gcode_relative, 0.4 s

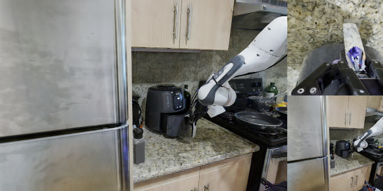R 538 48 123, 38 9 -92, -25 97 -1, 32. Camera -158 665 497, 90 -37 -22, -38 -93 0

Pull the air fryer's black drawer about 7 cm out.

G91 G1 X0.2 Y0.3 Z0.3 A0.0 B0.0 C0.0 S0.5
